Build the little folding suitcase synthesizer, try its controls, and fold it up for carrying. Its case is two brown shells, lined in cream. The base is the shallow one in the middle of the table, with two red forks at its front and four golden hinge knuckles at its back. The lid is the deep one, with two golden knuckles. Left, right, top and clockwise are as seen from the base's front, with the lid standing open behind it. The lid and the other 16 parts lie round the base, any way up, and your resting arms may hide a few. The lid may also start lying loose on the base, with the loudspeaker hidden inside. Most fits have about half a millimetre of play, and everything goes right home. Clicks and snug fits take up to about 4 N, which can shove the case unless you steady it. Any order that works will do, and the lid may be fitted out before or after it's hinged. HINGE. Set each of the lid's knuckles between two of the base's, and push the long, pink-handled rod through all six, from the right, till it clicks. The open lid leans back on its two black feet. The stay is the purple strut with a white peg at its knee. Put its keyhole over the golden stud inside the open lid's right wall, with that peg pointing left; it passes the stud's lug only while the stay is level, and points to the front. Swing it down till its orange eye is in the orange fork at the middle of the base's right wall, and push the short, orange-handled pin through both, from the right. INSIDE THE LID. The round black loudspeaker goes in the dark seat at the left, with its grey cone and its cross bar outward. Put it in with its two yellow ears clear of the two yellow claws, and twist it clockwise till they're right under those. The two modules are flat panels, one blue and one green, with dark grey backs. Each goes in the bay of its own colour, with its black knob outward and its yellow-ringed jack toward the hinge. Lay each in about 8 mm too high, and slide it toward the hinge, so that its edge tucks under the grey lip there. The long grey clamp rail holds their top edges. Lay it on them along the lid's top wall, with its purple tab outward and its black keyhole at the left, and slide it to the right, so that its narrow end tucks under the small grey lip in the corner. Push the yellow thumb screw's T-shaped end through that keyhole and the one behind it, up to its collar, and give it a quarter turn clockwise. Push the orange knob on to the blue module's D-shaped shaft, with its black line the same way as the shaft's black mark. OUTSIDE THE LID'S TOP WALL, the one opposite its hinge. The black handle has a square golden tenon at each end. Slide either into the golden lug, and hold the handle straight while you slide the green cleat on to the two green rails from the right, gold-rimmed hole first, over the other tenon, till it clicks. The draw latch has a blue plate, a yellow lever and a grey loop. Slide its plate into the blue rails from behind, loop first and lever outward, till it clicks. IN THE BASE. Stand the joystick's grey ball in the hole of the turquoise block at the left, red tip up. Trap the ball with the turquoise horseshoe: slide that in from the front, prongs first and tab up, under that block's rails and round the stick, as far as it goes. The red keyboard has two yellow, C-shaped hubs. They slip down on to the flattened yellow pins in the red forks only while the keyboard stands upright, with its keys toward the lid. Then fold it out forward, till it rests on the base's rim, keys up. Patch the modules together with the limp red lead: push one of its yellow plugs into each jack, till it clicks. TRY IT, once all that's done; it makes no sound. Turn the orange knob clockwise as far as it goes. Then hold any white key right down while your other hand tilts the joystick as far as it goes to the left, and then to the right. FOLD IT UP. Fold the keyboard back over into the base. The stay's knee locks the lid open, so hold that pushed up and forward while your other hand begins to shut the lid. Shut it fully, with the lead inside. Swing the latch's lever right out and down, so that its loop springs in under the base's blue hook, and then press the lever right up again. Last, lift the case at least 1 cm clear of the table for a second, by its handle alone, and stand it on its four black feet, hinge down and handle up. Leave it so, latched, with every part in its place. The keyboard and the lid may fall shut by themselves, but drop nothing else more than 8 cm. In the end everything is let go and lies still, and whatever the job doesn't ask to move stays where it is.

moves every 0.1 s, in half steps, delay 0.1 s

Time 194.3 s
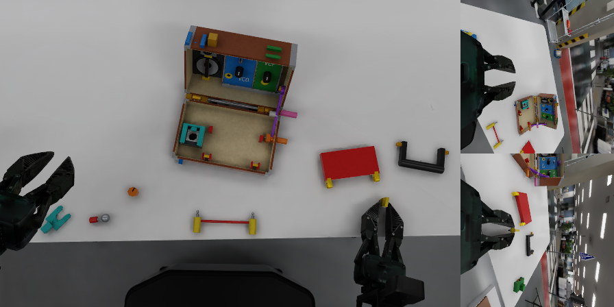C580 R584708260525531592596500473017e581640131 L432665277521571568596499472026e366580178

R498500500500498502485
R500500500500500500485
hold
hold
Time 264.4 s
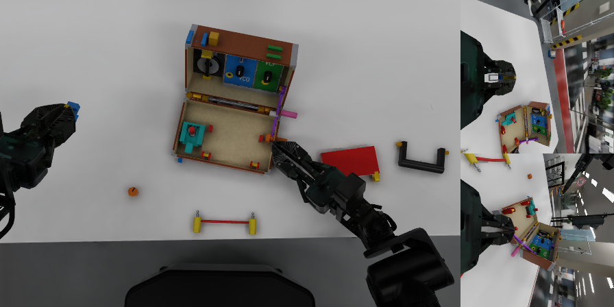C580 R525703291435532569572499569000e591649170 L430673301521566572596499472009e369600192

R502526488 L558478556e536574556
R500526490 L537478540e526552534
R500526490 L534486535498496498491
R502526488 L539492542496494501491
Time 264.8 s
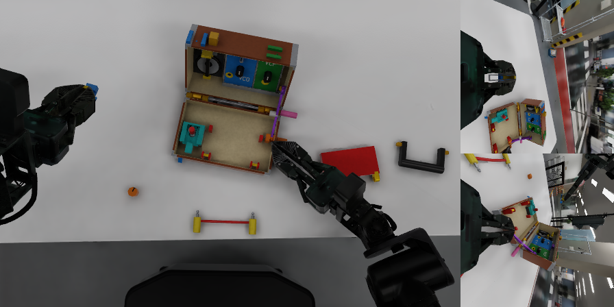C580 R525703291435532569572499569000e591649170 L438671309520568570596499474009e375609201

R502526488 L559478554498498500491
R502526490 L535484538
R500526490 L535486538498498500491
R502526488 L542490543496496501491
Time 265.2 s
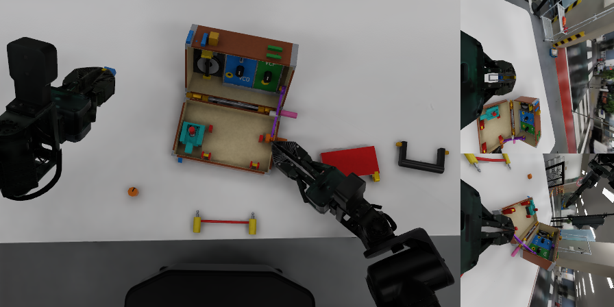C580 R525703291435532569572499569000e591649170 L447668316519569570597499474009e382615210

R502526488 L559484550496498499491
R502526490 L536488536
R500526490 L534490535498498500491
R502526488 L542494543496496501491
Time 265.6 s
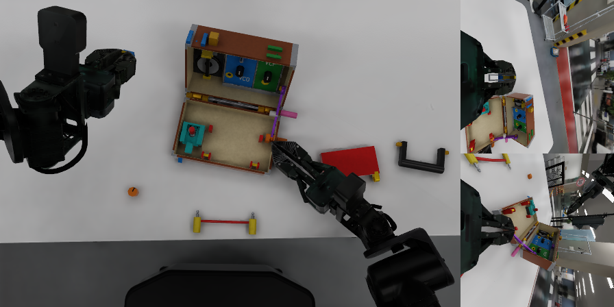C580 R525703291435532569572499569000e591649170 L456666324518572568597499476009e392617222

R502526488 L559488550496498501491
R502526490 L536490534
R500526490 L534492533498498500491
R502526488 L542498543496496501491
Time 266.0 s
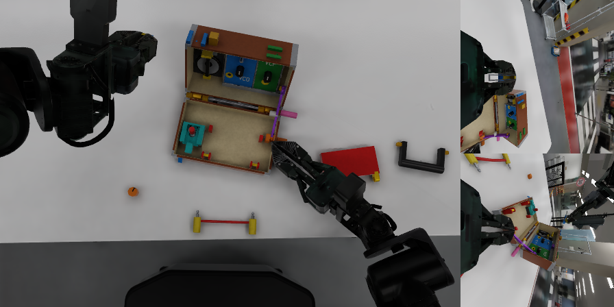C580 R525703291435532569572499569000e591649170 L464665332517573566597499477009e402617231

R502526488 L560494548
R502526490 L534494533498498502491
R500526490 L532500533
R502526488 L542506543496496501491
